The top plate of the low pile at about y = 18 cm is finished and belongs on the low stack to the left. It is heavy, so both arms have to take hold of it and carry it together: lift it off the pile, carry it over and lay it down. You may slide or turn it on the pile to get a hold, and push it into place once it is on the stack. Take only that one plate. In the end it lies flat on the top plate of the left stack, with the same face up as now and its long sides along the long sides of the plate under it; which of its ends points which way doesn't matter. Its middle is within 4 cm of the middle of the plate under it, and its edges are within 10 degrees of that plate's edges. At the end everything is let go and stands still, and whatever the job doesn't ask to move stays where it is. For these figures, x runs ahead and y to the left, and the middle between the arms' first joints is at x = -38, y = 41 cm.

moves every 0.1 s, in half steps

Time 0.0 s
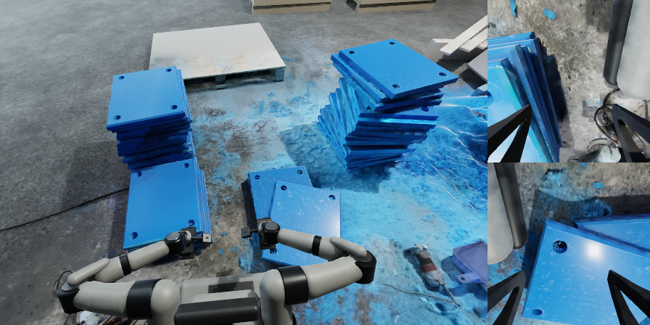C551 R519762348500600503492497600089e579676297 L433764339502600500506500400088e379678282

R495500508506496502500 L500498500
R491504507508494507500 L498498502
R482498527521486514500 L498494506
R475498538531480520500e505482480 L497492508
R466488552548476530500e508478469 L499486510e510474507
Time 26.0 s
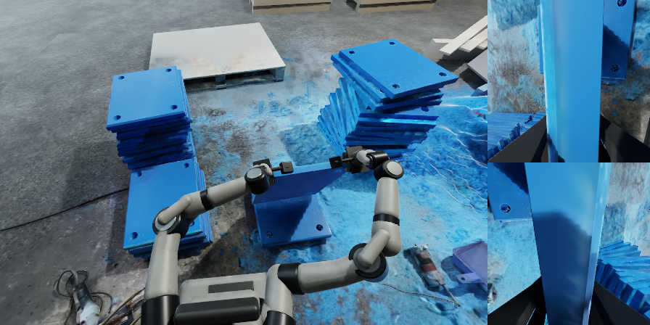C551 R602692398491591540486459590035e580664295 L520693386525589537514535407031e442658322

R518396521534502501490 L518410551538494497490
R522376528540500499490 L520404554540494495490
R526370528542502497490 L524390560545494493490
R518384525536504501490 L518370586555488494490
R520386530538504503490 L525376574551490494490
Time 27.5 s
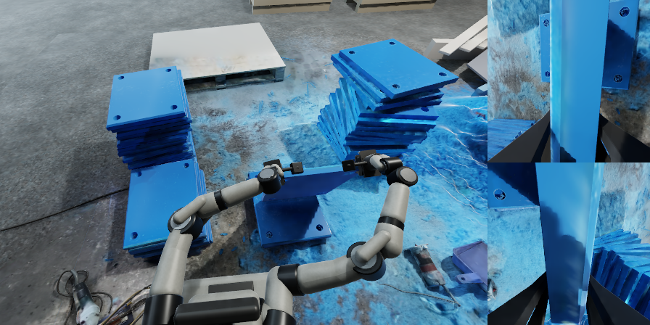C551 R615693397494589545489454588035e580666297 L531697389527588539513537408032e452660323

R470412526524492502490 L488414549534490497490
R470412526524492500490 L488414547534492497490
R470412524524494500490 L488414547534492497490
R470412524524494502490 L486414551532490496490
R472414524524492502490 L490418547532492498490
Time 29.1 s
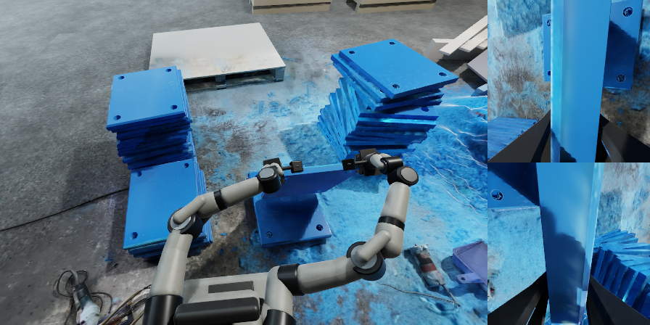C551 R614691397493588546489453588035e581666296 L530695389526587541514538409032e451659323

R456418505510494501490 L474416524524494500490
R450420500508494501490 L469416516524494500490
R440424492508492501490 L459422509524494500490
R437430487508492501490 L456426503524496500490
R435436485508490501490 L454434499522496500490e455468485
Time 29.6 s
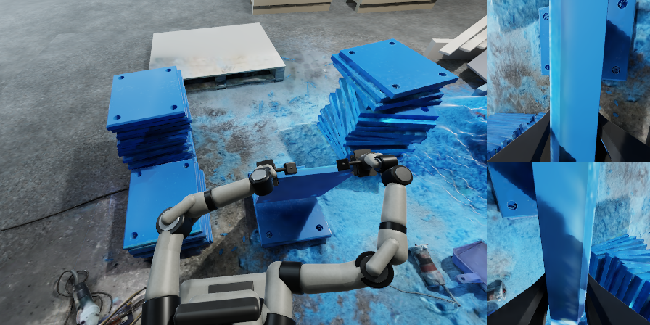C551 R606689392492592539490460591033e584667290 L522692384525589539513536408032e443657322

R437442485508492501490e524542474 L456440497522494500490e457470483
R439452485508492499490e523584494 L460450499522494502490
R441456488510492499490 L462458503524496502490
R450458494516492499490 L471464512528496500490
R458460497520494497490 L479470514528496498490
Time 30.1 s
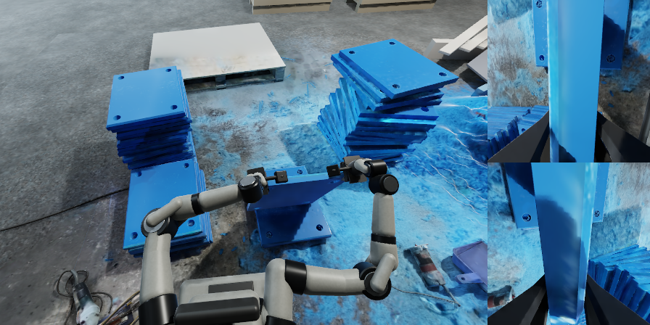C551 R597695387489594533489466593031e588684288 L513696377522589539513537408032e434657321

R500500500500500500490 L500500500500500500490
R500500500 L500500500500500500490
R510486503 L512484503506502500469
R508486505 L510484507508500501470
R508486505e500492502 L512484507508502501470
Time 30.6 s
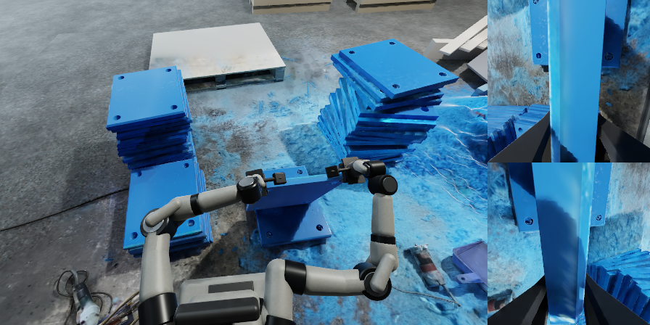C551 R596695386487594532488467594031e588684288 L512697377522590537513534407031e433658321

R506486504 L512484505508502501490
R506488502 L512484505508502501490
R506486504 L510484505508502499490
R506486504 L510484505508502499490
R506488504504500496540 L510486507508502499490
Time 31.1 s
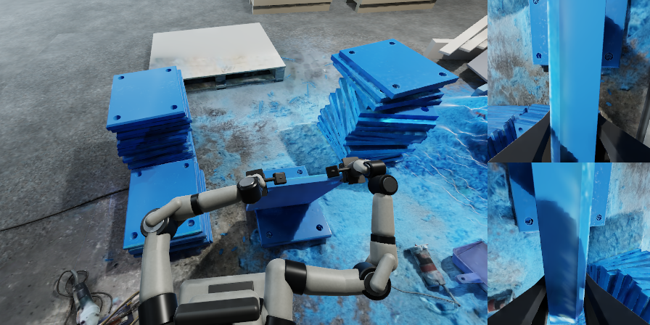C551 R596695387487594532489467594033e588684288 L512697377522590537513534407031e433658321

R506488504504500496540 L507486509508500499490
R502490502502500496540 L508486507508502499490
R492526497492498497525 L508486507508502499490
R496534496492498499511 L508486507508502499490
R498524496 L505486508508500499490
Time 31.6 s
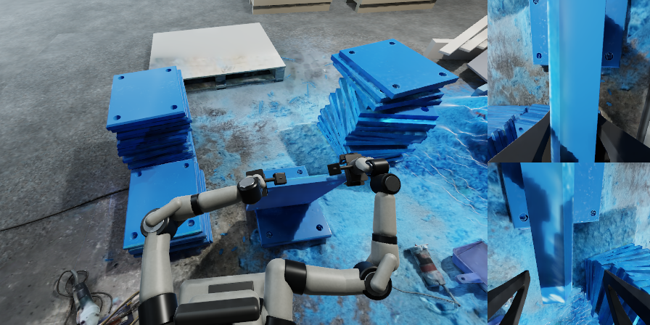C551 R597691387489593535489463592080e588683288 L512697376522590537513535407031e433658321

R496508498 L505486508508500499490
L505486508508500499490
L505486508506500498490
L505486508506500498490
L505486508506500498490
L505486508506500498490
L505486508506500498490
L505486508506500498490
L505486508506500498490
L505486508506500498490
L505486508506500498490
L505486508506500498490
L507486509506502498490
L505486508506502498490
L507486509506500498490
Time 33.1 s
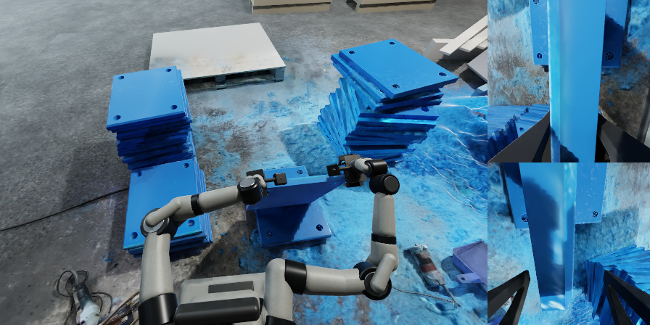C551 R597692387489593534489464593080e588684288 L512697376521590537512535407031e433657321

L505486508506500498490
L505486508506500498490
L505486508506500498490
R500486496506500502505 L505486508506500498490
R501472490510500505505 L505486508506500498490
R501456484518498507500 L505486508506500498490
R506452478519498509500 L505486508506500498490
R507460480517500509500 L505486508506500498490
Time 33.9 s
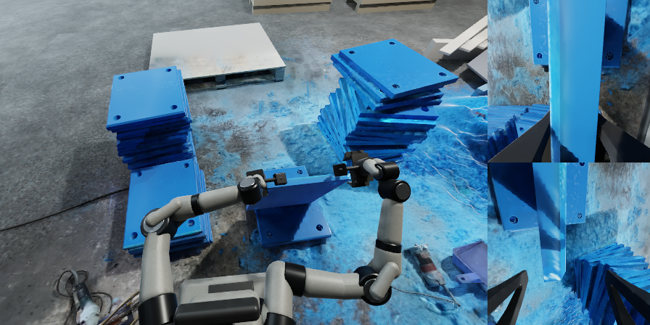C551 R597681384485587548489451586084e588687285 L512697376521590537512535407031e433657321

R505472484512500507500 L505486508506500498490
R501488492506500504500 L505486508506500498490
L505486508506500498490
L505486508506500498490
L505486508506500498490
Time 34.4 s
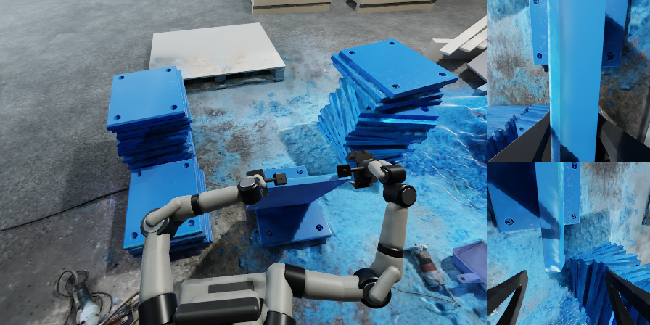C551 R598678382483584551490447584084e588688284 L512697376521590537512535407031e433657321

L505486508506500498490
L505486508506500498490
L505486508506500498490
L505486508506500498490
L505486508506500498490
L505486508506500498490
L505486508506500498490
L505486508506500498490
L505486508506500498490
Re500496502 L505486508506500498490
R500500504498498502500e500494504 L505486508506500498490
R499500508e499488508 L505486508506500498490
R497494512500498502500e499484508 L505486508506500498490
R499490514500498504500e499480510 L505486508506500498490
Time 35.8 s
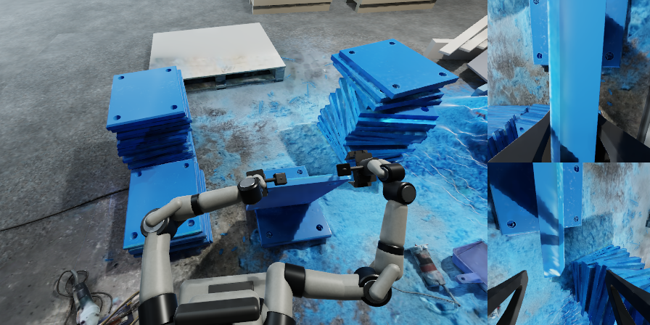C551 R598680383480586548491450586084e588686285 L512697376521590537513535407031e433657321

R495492518498496504500e497472514 L505486508506500498490
R493484518500496504500e497470512 L505486508506500498490
R493478516500496504500e495464512 L505486508506500498490
R491478513500496504500e495462510 L505486508506500498490
R491476511500496504500e493460508 L505486508506500498490
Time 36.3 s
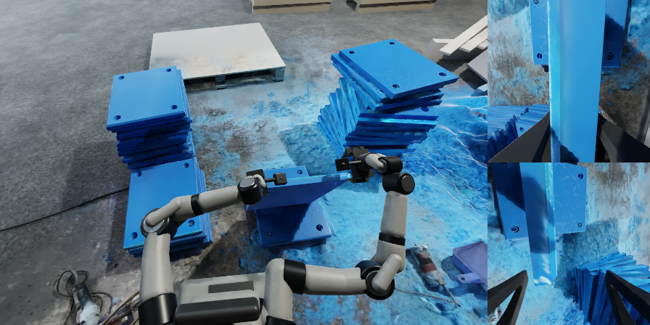C551 R596680387476587542490455589084e587677288 L512697376521590537513535407031e433657321

R487476509500496504500e494458504 L505486508506500498490
R488476505500496504500e492456499 L505486508506500498490
R490478501500498504500e490454495 L505486508506500498490
R490476495500498502500e490456493 L505486508506500498490
R493476491498498502500e489456489 L505486508506500498490
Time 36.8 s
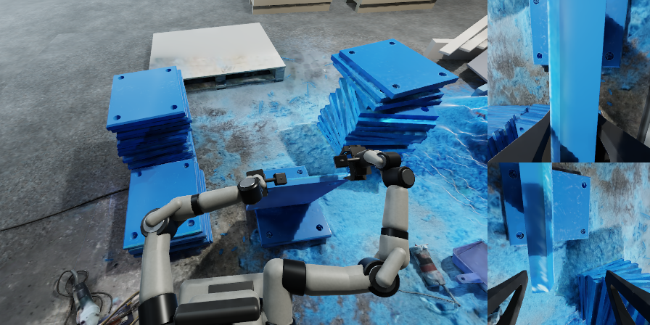C551 R593680387471589536490459591084e585668287 L512697376521590537513535407031e433657321

R493482487e489458487 L505486508506500498490
R491478487500498502500e489464485 L505486508506500498490
R491486483e489466483 L505486508506500498490
R495490484498498500500e489472485 L505486508506500498490
R495488484e491476483 L505486508506500498490
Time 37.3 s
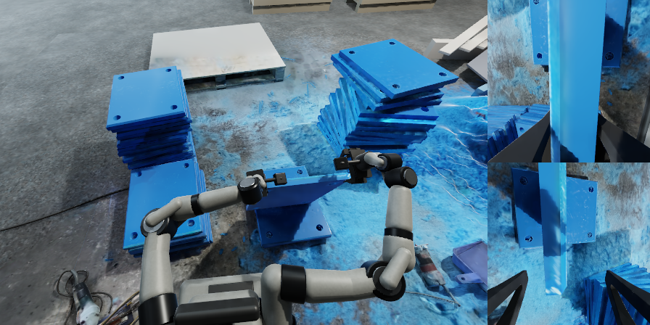C551 R592680383469590532489463592084e583659284 L512697376521590537513535407031e433657321

R497484486500500500500e493478485 L505486508506500498490
R497490488e493484485 L505486508506500498490
R499492490e495488490 L505486508506500498490
R498494494e496492494 L505486508506500498490
R500494498e498496498 L505486508506500498490
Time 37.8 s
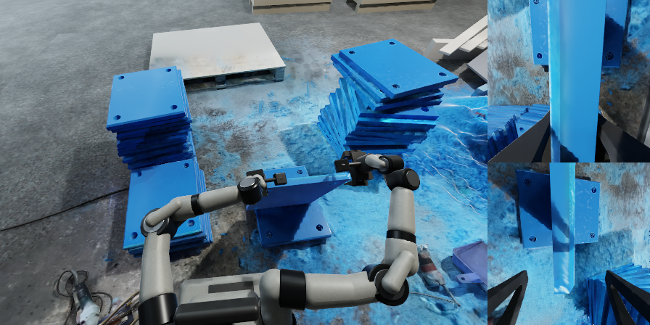C551 R591679380469590531489464593084e581656281 L512697376521590537513535407031e433657321

R498492502 L505486508506500498490
R500494502 L505486508506500498490
L505486508506500498490
L505486508506500498490
L505486508506500498490
L505486508506500498490
L505486508506500498490
L505486508506500498490
L505486508506500498490
L505486508506500498490
L505486508506500498490
L505486508506500498490
L505486508506500498490
R500520506498500500496 L505486508506500498490
R501538510496500500500 L505486508506500498490
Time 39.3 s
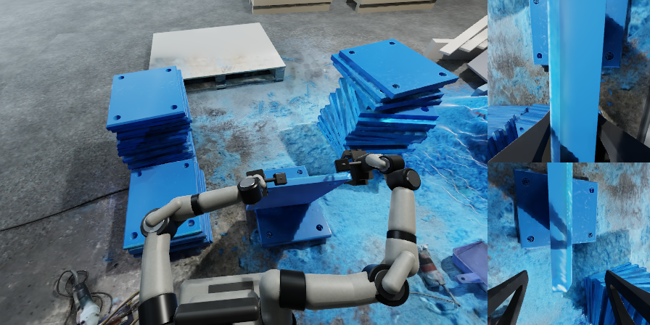C551 R591679381469589533489463592082e581657281 L512697376521590537513535407031e433657321

R505564516494500500500 L505486508506500498490
R509588519490500499500 L505486508506500498490
R508594521488500499500 L505486508506500498490
R505588520490498499500 L505486508506500498490
R503566514494498500500 L505486508506500498490
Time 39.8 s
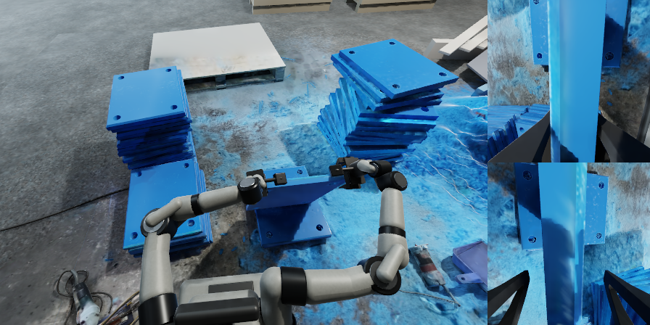C551 R593697386469591527489468594081e582662287 L512697376521590537513535407031e433657321

R503548508 L505486508506500498490
R504524504496500500460 L505486508506500498490
R504510500498500500460 L505486508506500498490
R500506498498500498460 L505486508506500498490
R500504498498500498460 L505486508506500498490
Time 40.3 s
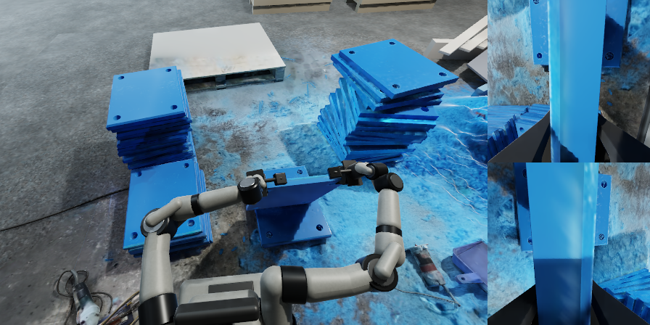C551 R593701387469591526489469594031e583664289 L512697376521590537513535407031e433657321

R500502498498500498469 L505486508506500498490
R500504498498500498470 L505486508506500498490
R500504498498500498470 L505486508506500498490
L505486508506500498490
L505486508506500498490
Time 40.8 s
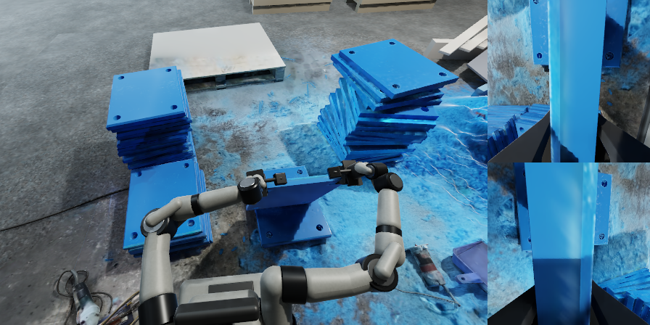C551 R593701387469591526489469594030e583664289 L512697376521590537513535407031e434657321

L505486508506500498490
L505486508506500498490
L505486508506500498490
L505486508506500498490
L505486508506500498490
L505486508506500498490
L505486508506500498490
L505486508506500498490
L505486508506500498490
L505486508506500498490
L505486508506500498490
L505486508506500498490
L505486508506500498540
L505486508506500498540
L506488504504502498540
R512498501 L502504496496502498529
R520498501502508502490 L500510496496500500514
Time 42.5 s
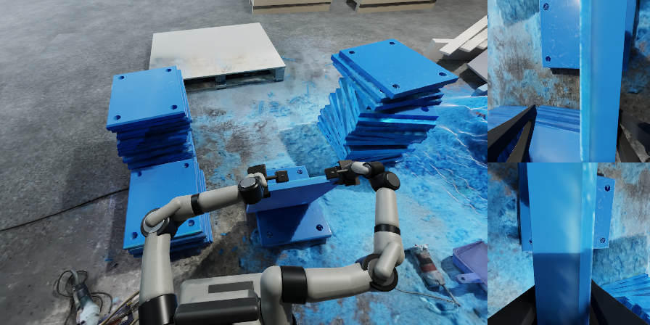C551 R590701387469592524485470594030e583664289 L514692379523587543512541410081e434657321

R520498501502508502490 L497516492494500502507
R520498501502508502490 L497522490492500501500
R520498501502508502490 L497518490492500501500
R520500501502508502490 L499516490494500502500
R518500501502508502490 L499512492
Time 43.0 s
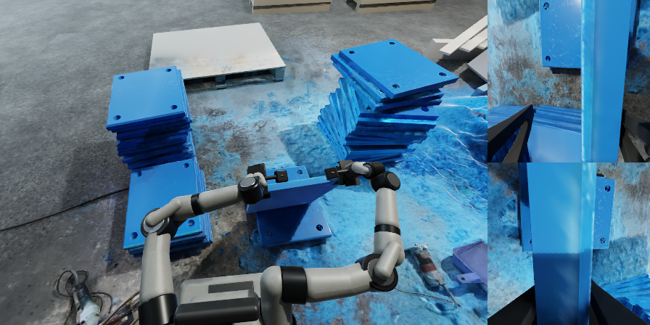C551 R590701386469592524485470594030e583664289 L513693379522588542513540409084e434657321

R520500501502508500490 L500508494
R520498503502508500490 L500506496
R520498503502508500490 L500502496
R520500501502508500490
R518500501502508500490
R520498503502508500490
R520496503502508500490
R520500501502508500490
R520500501502508500490
R520498503502508500490
R520498503502508500490
R518500501502508500490
R520500501502508500490
R520498503502508500490
R518496503502508500490 L499510492496500500496
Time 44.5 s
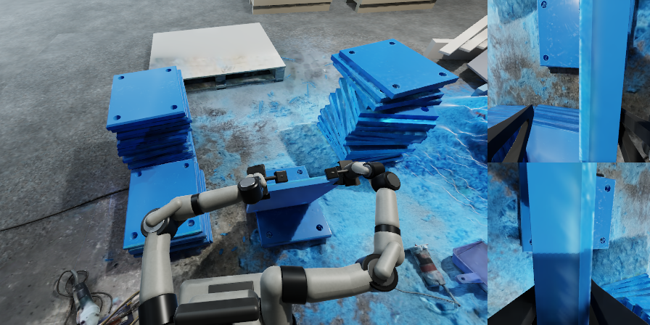C551 R590701386469592524485470594030e583664289 L513694378522588541513539409084e434657321

R520500501502508500490 L495518486492498499500
R520500501502508500490 L493530481488498499500
R520498503502508500490 L489534483488498499500
R520498503502508500490 L491530489492498499500e490502499
R520500501502508500490 L490524495494498500500e490494495
